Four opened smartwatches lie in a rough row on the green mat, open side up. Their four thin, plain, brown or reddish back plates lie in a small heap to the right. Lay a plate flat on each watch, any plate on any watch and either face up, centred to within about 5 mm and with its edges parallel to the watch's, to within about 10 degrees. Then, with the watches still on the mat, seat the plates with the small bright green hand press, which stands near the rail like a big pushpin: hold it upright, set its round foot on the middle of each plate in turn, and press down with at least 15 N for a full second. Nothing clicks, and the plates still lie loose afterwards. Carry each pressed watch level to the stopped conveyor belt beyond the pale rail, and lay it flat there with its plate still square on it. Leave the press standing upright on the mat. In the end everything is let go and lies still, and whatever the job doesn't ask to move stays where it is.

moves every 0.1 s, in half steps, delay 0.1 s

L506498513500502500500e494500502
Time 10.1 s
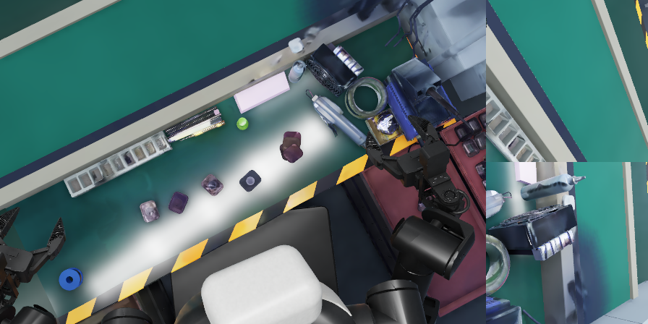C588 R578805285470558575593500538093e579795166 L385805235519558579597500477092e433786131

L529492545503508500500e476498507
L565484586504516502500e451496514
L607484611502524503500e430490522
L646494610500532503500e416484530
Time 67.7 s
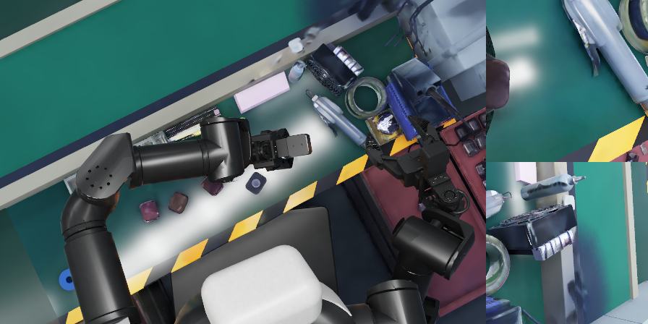C588 R578805285470558575593500538093e579795166 L528847270549587509507506400042e430744243

L436498454503560505490e469438505
L420500439499562508490e470438502
L404504433496558512490e472442498
L401504432493550515490e475448496
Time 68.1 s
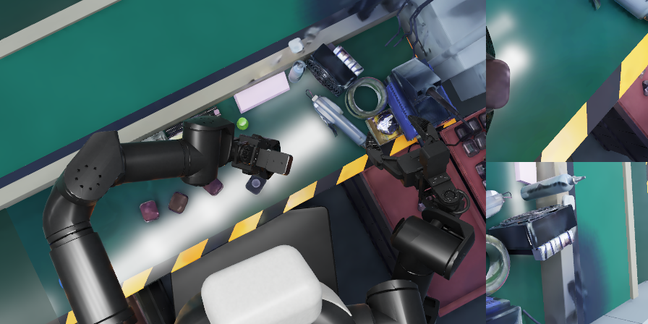C588 R578805285470558575593500538093e579795166 L512846257543589486460505409042e424732243

L411502443493540515490e479460495
L440502464497524510490e488476496
L474502484498510504490e494490499
L493502493
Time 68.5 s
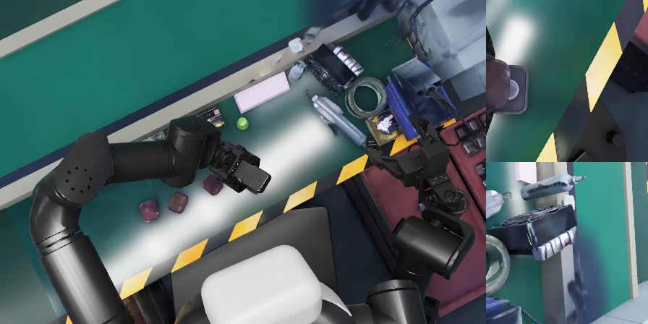C588 R578805285470558575593500538093e579795166 L503846251536591477447500415042e422727243

hold
hold
hold
L507506495
L513512491
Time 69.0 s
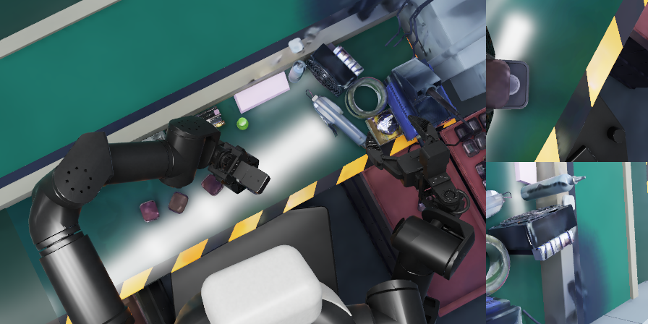C588 R578805285470558575593500538093e579795166 L503846251536591477446500416042e422727243

L518514487
L513508491500502500490
L513508494
L514510495
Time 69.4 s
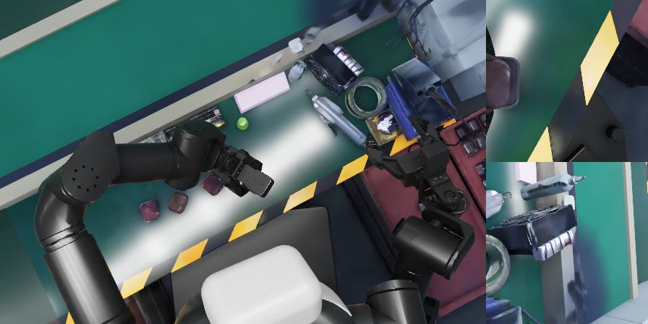C588 R578805285470558575593500538093e579795166 L505849249535591477446500416042e424729244

L514512492
L511506495e499518498
L506508498500502500490e495520496
L506510498
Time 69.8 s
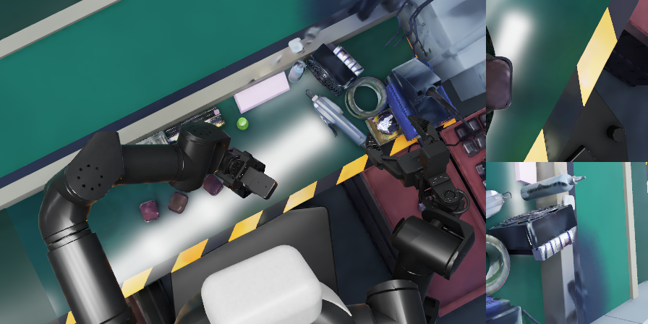C588 R578805285470558575593500538093e579795166 L506851248535591477445500417042e425731244

L504510499
L504504499499500498514
L504500499499500498513
L502500499500500500511
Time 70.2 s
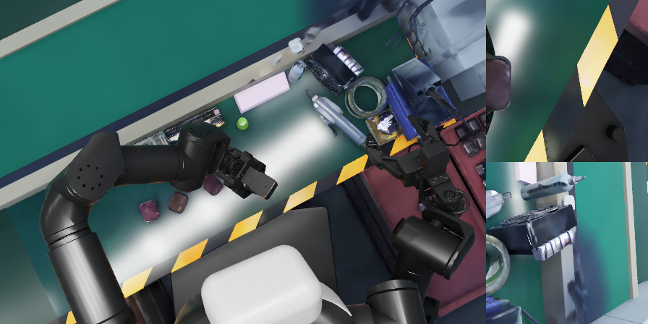C588 R578805285470558575593500538093e579795166 L507852248535591476445500417051e425733244

L502498499500500500505
hold
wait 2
L500488500
L501476502
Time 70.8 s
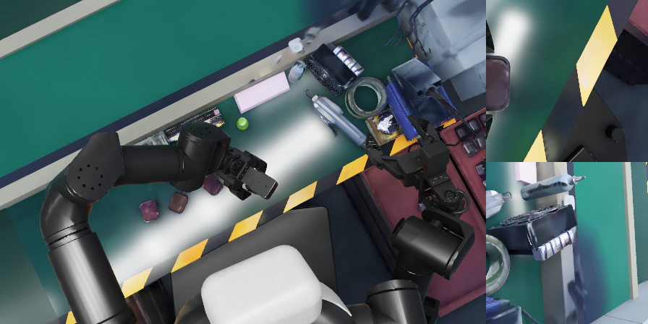C588 R578805285470558575593500538093e579795166 L507851247535590476445499417054e424732244

L501480504
L497482507
L496480505
L497484507
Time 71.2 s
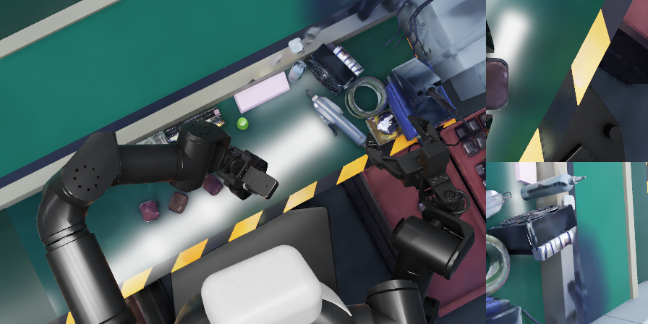C588 R578805285470558575593500538093e579795166 L507847248535590476445499417054e424730243

L498494504e490502497
Le492506496
hold
hold
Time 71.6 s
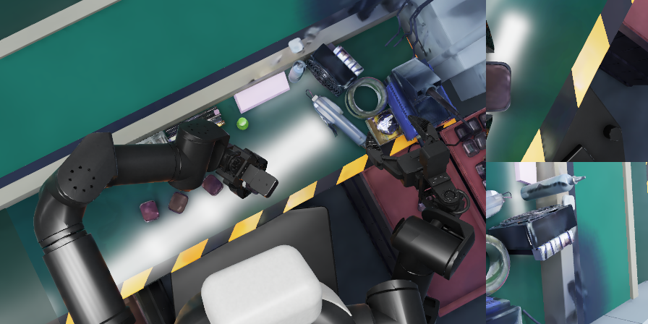C588 R578805285470558575593500538093e579795166 L507846249535590476445500417054e423730243

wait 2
L500500510503504500500e503502500
L499500537510512503500e510504503
L499498576515520507500e522506507
L496494606521528512500e534508510
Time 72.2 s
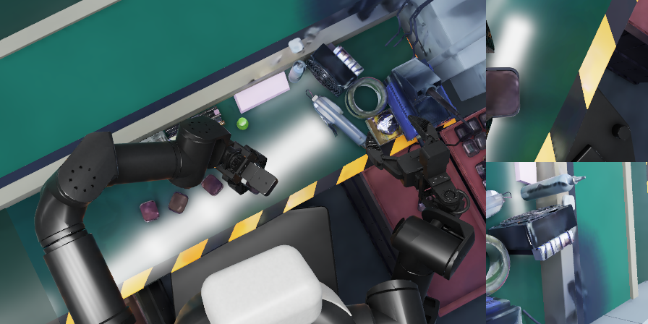C588 R578805285470558575593500538093e579795166 L506846255530593478438502422054e425731244

L485490625525530519500e540510511
L476486626526528523500e539512510
L469484617522524524500e537512508
L470482594518516522500e532508507
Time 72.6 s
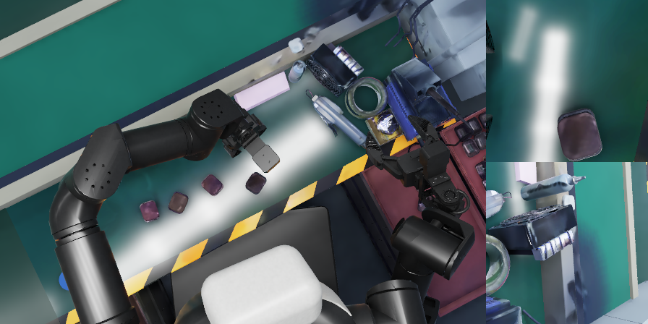C588 R578805285470558575593500538093e579795166 L499844281509599491421502438054e431733246

L479488561510508515500e521506505
L496494525503504505500e511504502
L502500506
hold
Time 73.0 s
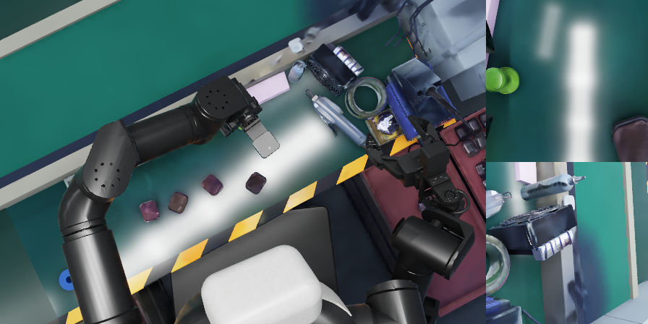C588 R578805285470558575593500538093e579795166 L497843287504600494420500440054e434734246

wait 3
L504510502500500500494
L502522503500498500494
L501522502500498500489
L498524501500500500489
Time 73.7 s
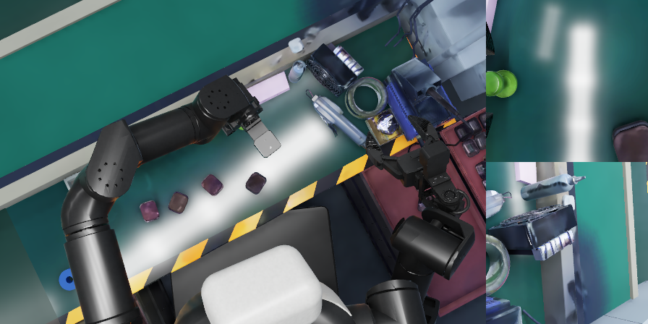C588 R578805285470558575593500538093e579795166 L497845287505600494420500440048e435736246

L498526501500500500489e499532496
L497528500500500500493e498534494
L500518497
L498514501
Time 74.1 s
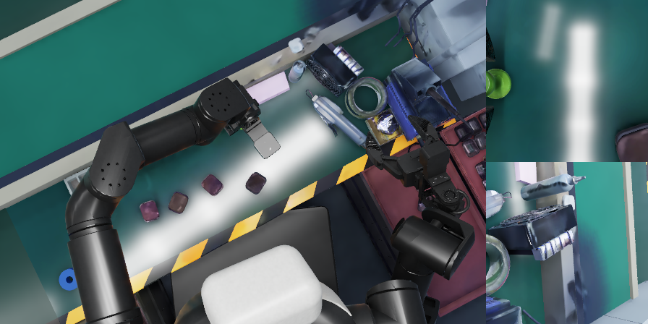C588 R578805285470558575593500538093e579795166 L497850287505600494420500440038e436740245

L498516501
L498518501
L499514498e501524494
L497508500500500503494e497520495
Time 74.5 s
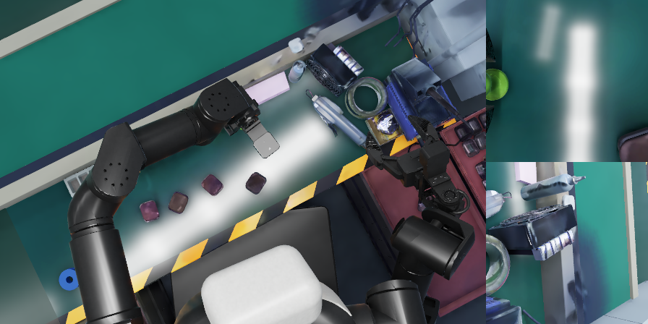C588 R578805285470558575593500538093e579795166 L497853287504600494419500441037e436743245

L499502498498498501494
L498500504500498500489
L500500503500498500489
L498500501500498500489
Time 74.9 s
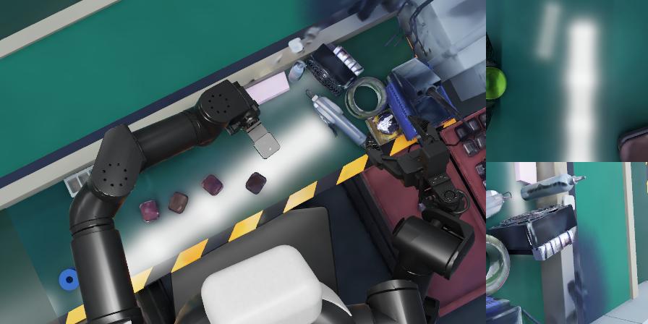C588 R578805285470558575593500538093e579795166 L497853287504600494420500440027e436744244

L498500501500500500489
L500500500500500500489
L500500500500500500489
L500500500500500500494
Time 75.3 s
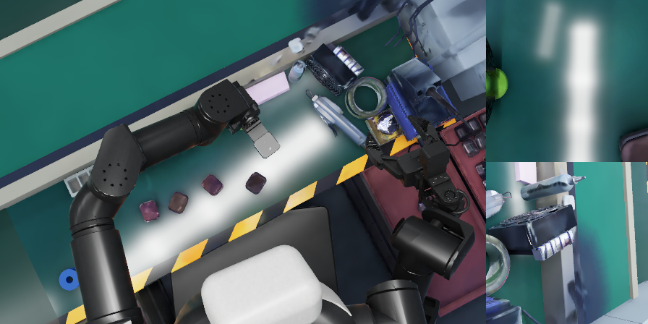C588 R578805285470558575593500538093e579795166 L497853287504600494420500440021e436744244

L500500500500500500494
L499488498500500500494
L500476497500500500504
L502476499
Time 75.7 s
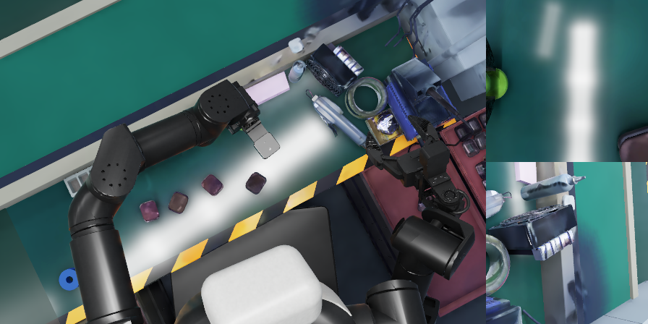C588 R578805285470558575593500538093e579795166 L497851287504600494420500440021e435743244

L502474499
L501472494
L500480497e485500496
L502492499e490508497
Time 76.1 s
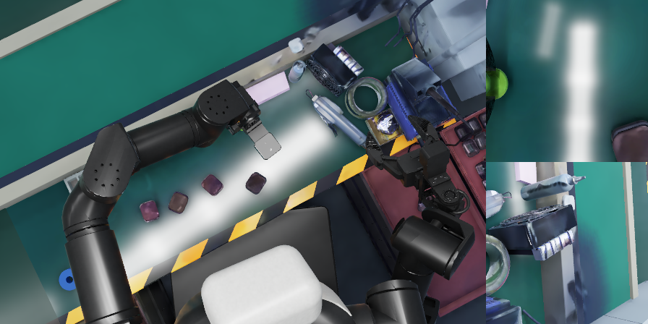C588 R578805285470558575593500538093e579795166 L497847286504600494420500440021e433742244

hold
hold
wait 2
L501500492e497500500
L511504470e494504499
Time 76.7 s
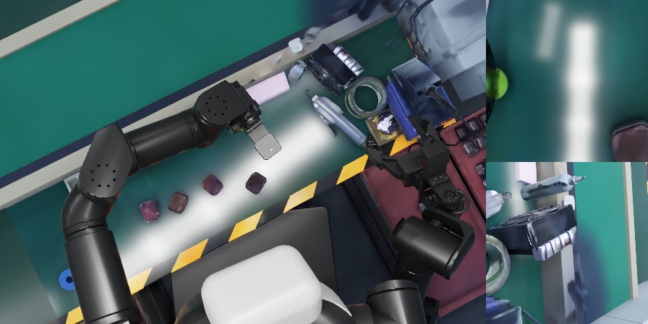C588 R578805285470558575593500538093e579795166 L498847285504600494420500440021e432742244

L522510441e492506496
L531510412e491510494
L532508392e489512495
L528502383e490512492
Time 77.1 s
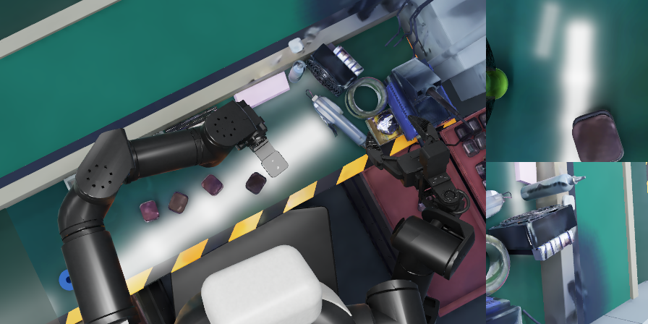C588 R578805285470558575593500538093e579795166 L503848268504600495421500439021e430744243

L522496382e491512494
L516490394e491512494
L510490413e494510495
L503494444e495506496
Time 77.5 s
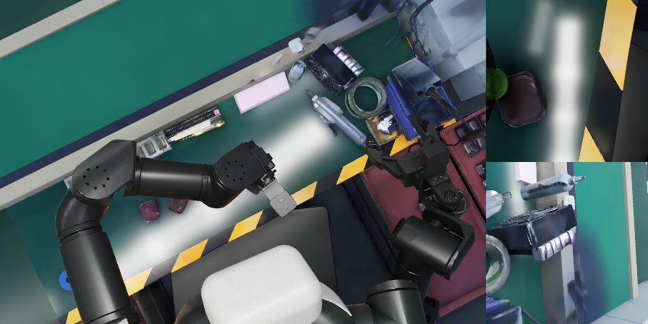C588 R578805285470558575593500538093e579795166 L506846251504600494420500440021e428745242

L500498476e497502500
L499500496
hold
hold
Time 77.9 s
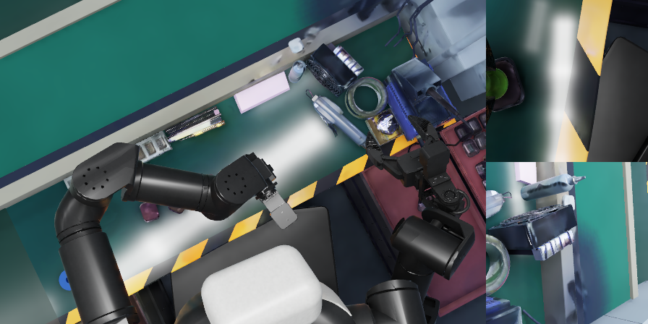C588 R578805285470558575593500538093e579795166 L506846248504600494420500440021e428746242

hold
L497506500500500500490
L497510500
L497512500
L497510500
L498508501
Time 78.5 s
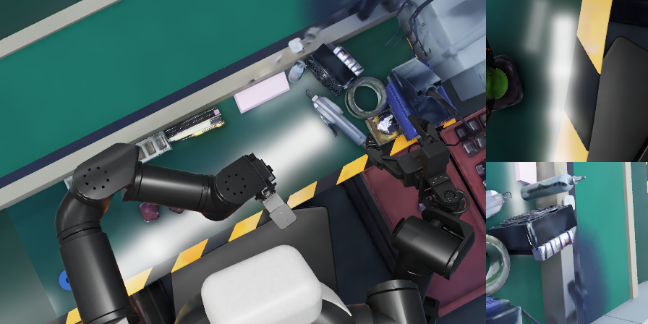C588 R578805285470558575593500538093e579795166 L506848248504600494420500440021e428747242

L498508501
L498510501
L500510500
L498510501e498516494
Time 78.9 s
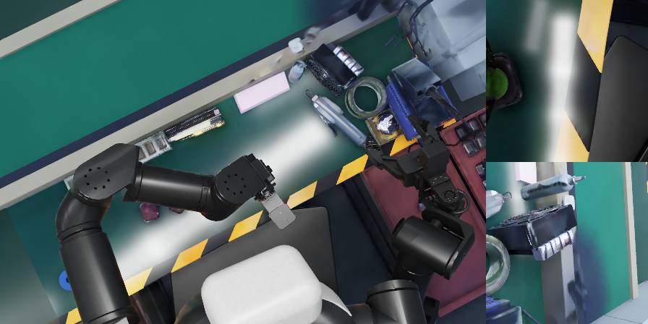C588 R578805285470558575593500538093e579795166 L506849248504600494420500440021e428748241

L500510500e497516492
L499510498
L498512497
L497514495
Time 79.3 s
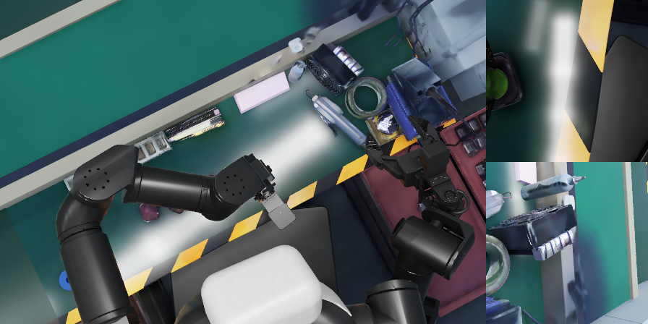C588 R578805285470558575593500538093e579795166 L506849248504600494420500440021e428749241

L497516495498500501490
L497516495
L497514495
L497514495
L497514495
L497514495
L497514495
L497514495
L497514495
L497514495
L497514495
L497514495
L497514495
L497514495
L497514495
L497514495
L497514495
L497514495
L497514495
L497514495
L497514495
L498508497
L499504498
L499498498
L500494500
L500486500
L501480502
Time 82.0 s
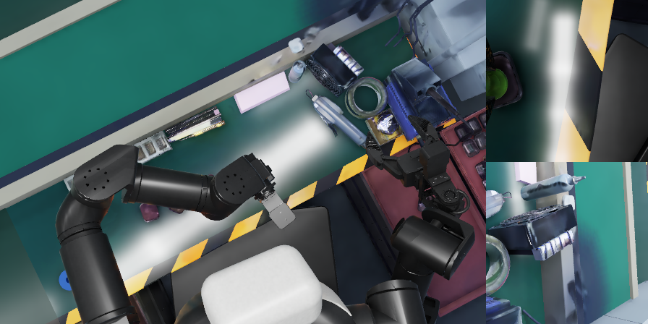C588 R578805285470558575593500538093e579795166 L505848247503600493420499440021e428748241

L504484502
L501492502
hold
hold
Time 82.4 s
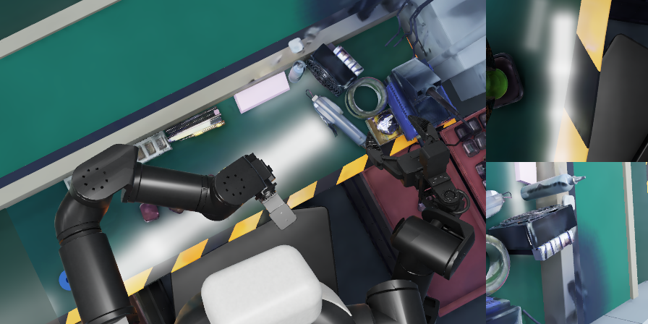C588 R578805285470558575593500538093e579795166 L506847248504600493420499440021e426748241

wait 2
L490500502502496499490e485504493
L461500503500486497490e452516477
L424502499498472497490e416530454
L394502496499460498490e397534433
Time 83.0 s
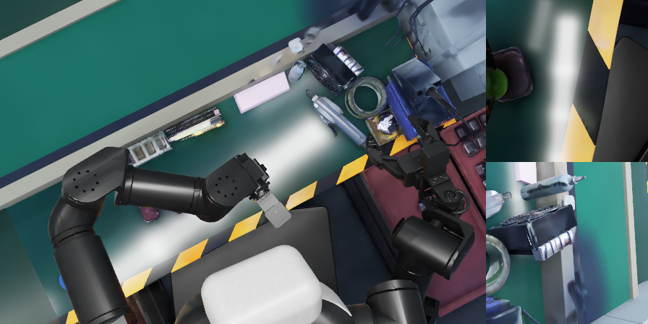C588 R578805285470558575593500538093e579795166 L495846249506600495429501430021e416751234

L385500490500458500490e397530423
L396498485498464501490e412520427
L430498488498476501490e443510447
L471498493499490498490e476504476
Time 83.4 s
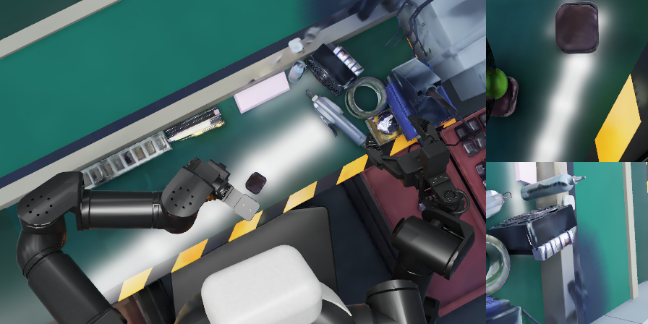C588 R578805285470558575593500538093e579795166 L478846247506600496445500416021e403754225

L497500495
L502500499
hold
hold
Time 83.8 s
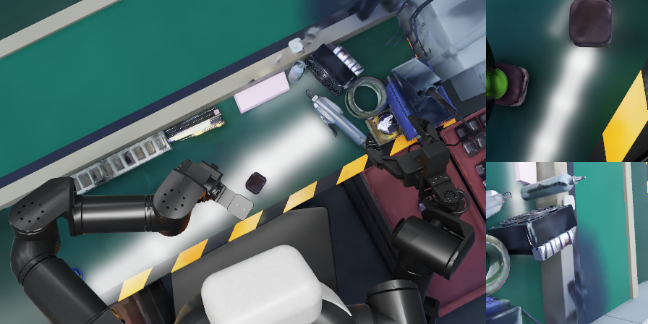C588 R578805285470558575593500538093e579795166 L478846247506600496445500416021e401755223

L502506499
L500510500
L498512501
L498512501
L500510500
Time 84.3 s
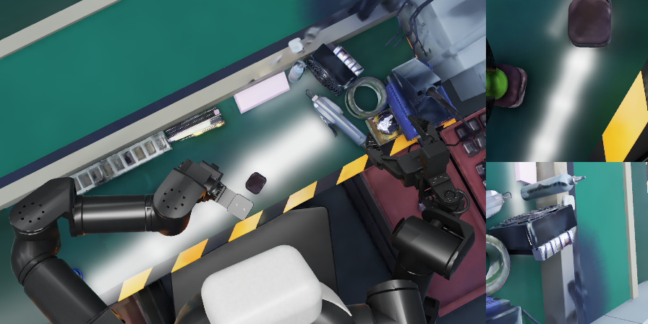C588 R578805285470558575593500538093e579795166 L477847247507600496446500416021e401755222

L500510500
L500510500
L499510498
L500510497
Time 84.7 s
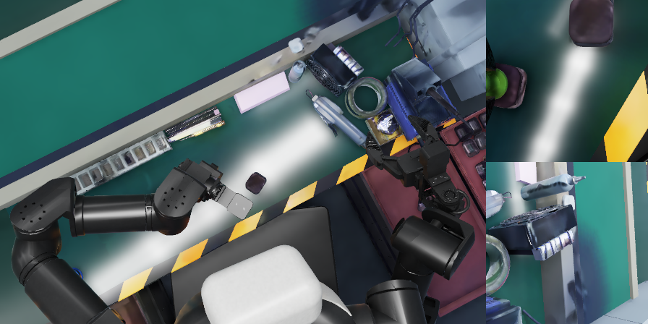C588 R578805285470558575593500538093e579795166 L477849247507600496446500416021e401756222

L500510497
L499510496
L497512495498500501490
L498514494
L497516492
L497516492
L495514493
L495514493
L497514492
L497514492
L495514493
L495514493
L497514492
L497514492
L495514493
L495514493
L497514492
L497514492
L495514493
L495514493
L497514492
L497514492
L495514493
L495514493
L497514492
L497510495
L498504497
L499498498
L500494500
L500486500
